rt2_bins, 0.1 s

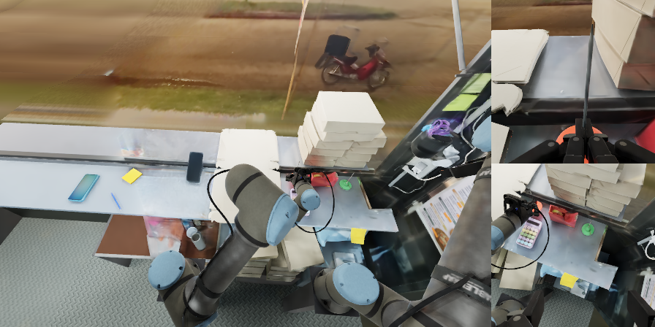R 244 -518 512, 38 12 -92, 36 -93 3, 87. L 529 -195 69, 84 1 -54, 0 -100 -1, 3. Camera -116 40 948, 62 4 -78, 6 -100 0

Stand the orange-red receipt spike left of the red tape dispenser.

0 128 128 128 128 128 128 1 128 128 124 128 128 128 255
